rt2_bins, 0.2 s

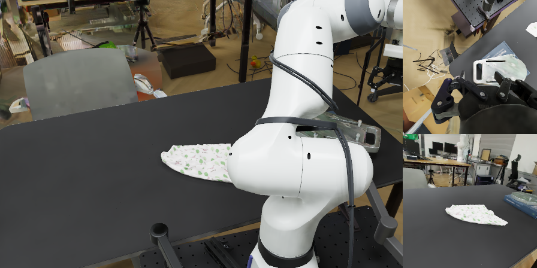R 379 -498 196, -29 20 -94, 60 80 -1, 88. Camera -506 307 896, 77 -19 -61, -24 -97 0

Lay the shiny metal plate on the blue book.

0 128 128 128 128 128 128 1
